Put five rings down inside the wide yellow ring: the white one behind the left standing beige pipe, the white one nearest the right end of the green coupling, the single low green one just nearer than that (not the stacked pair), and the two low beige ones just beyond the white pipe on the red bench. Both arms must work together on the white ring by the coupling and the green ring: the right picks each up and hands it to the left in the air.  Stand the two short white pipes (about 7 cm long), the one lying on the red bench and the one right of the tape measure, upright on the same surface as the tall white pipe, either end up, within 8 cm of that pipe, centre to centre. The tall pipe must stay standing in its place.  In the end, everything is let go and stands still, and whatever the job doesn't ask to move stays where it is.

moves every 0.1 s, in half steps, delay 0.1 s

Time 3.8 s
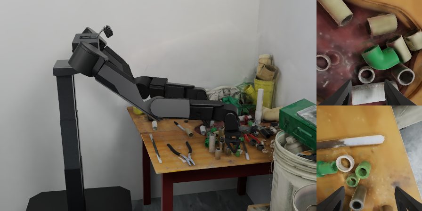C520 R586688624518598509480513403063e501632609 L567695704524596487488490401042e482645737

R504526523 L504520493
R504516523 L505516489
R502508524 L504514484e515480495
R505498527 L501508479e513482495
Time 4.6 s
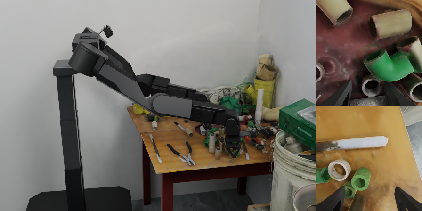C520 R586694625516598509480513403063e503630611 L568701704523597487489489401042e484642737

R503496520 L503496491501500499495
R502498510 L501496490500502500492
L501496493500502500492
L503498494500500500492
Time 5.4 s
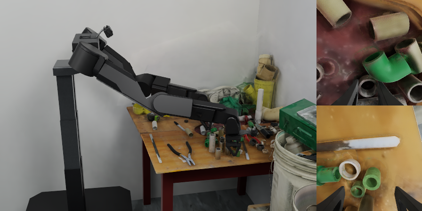C520 R587693628517598511481514403063e503629613 L568701703523597488489490401024e485641736

L500500500500500500495
L500500500500500500506
hold
hold
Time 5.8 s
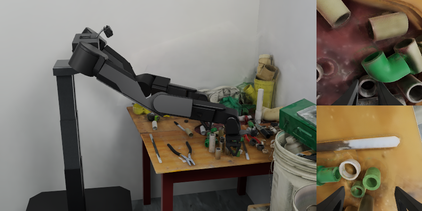C520 R587693628517598511481514403063e503629613 L568701703523597487489490401024e485641736

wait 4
L500494500
R499500501 L500488500
R497502503 L500470500498504493500
R499504504 L501458501500506486500
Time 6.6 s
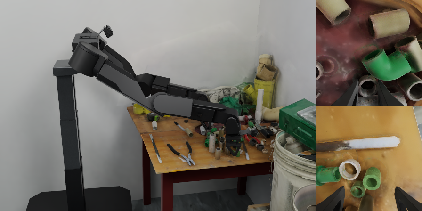C520 R587693628517598511481514403063e503629613 L568699703522597488488490401024e484642737

R497508506 L500450508497516465500
R495514509 L492456520499524452500
R493516510 L473460535501518452500e423564584
R490518510 L463456537501512455500e423554579
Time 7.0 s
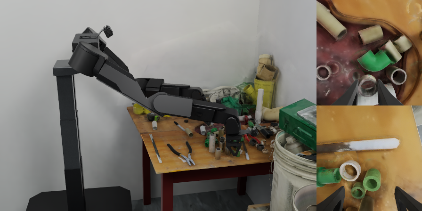C520 R588693628518598511481515403063e503629613 L568691703542589483475493403024e476650744

R489520509 L442454547503496462500
R489520506 L420462562502478472500
R490516505 L396474570501466482500
R490514505 L389472585501456484500
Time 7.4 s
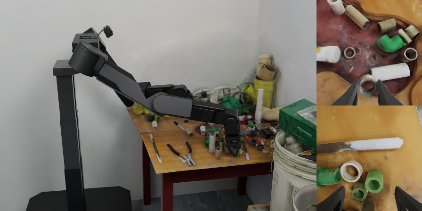C520 R587694629518598511481515403063e503630613 L556685714562578492484502401024e459661754

R490514505 L390466588499454483500
R490514505 L388468587500454486500
R493510504500500503495 L384474583500454489500
R497504503500500500495 L384474583501456487500
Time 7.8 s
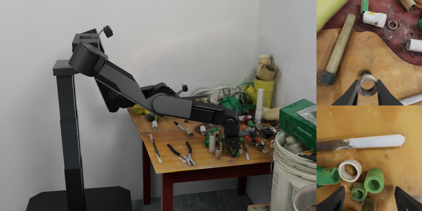C520 R587695629517598511481515403062e503630613 L534681731567573517519505402024e438671756

R500500500500500500492 L379476582500458489500
R501500499500500500492 L377480582500458489500e385522482
R501498499500500500492 L377480579500458489500e382518471
R501498499500500500492 L372484575498456490500
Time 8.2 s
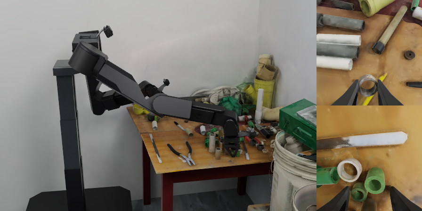C520 R586696629517598511481514403050e503631613 L511678747563567539548506413024e417675755

R503498500500500500492 L375480566498458490500
R503496500500500500492 L373480568498458490500
R500498500500500500492 L379486565497460492500e394494447
R503496503500500497492 L384492562496462493500e399490441
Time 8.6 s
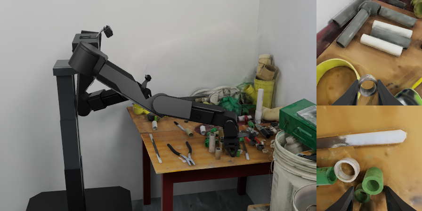C520 R586697629516598511480514403038e503631613 L487675761553562558572503431024e397676749

R504496501500500497492 L421518541489472500500
R504494501500500497492 L461534524487488507500
R501498501500500500492 L489534512487496507500
R500498500500500500492 L493524510493498507500e494500492
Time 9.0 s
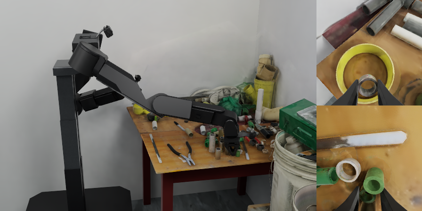C520 R586696629517598511480514403025e503631613 L474678767543567560582499442024e386675743

R499500499500500500492 L495516509e494500489
R500502500500500500492 L495508506
R501500499500500500492 L497506503
R499502499500500500495 L496506504
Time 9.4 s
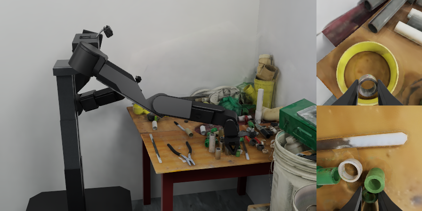C520 R586696629517598511481515403020e503631613 L473680768542569559582500442024e385675742

R499502499500500500506 L496506504
L496504504
L497502503
hold
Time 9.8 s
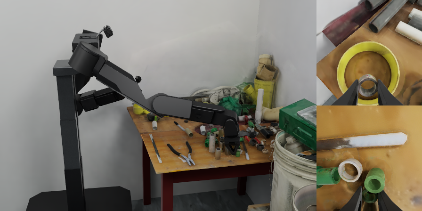C520 R586696629517598511481515403020e503631613 L473680768541569559582500443024e385675742

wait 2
R499498501 L500506500496500502500
R499494501 L501510499494500503500
R502482507 L503520503490500507500
R503476508 L504530504483500512500
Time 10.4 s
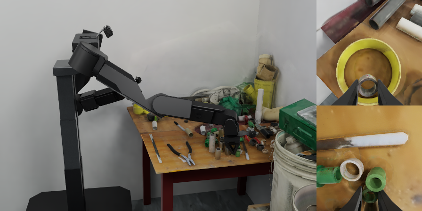C520 R586695630517598511480515403020e502631613 L473683768540573556582499443024e385675742

R507466513 L510528510485500513500e522508494
R507460513 L513526510483500512500e525508488
R506438514 L507520507486496509500
R505418513499498499500 L506512503493498504500
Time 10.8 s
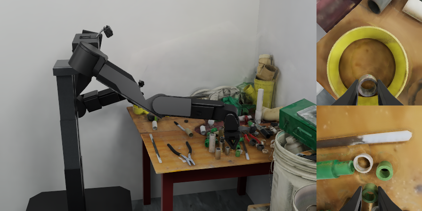C520 R586689633516598513479516404020e502632613 L474689768533583545582500442024e388676741

R481422537514502505500 L504504504499500501514
R455436559530506515500 L503500503500500500508
R433454586544508520500 L503498503e504502481
R420470600549510524500 L503496503e504502479
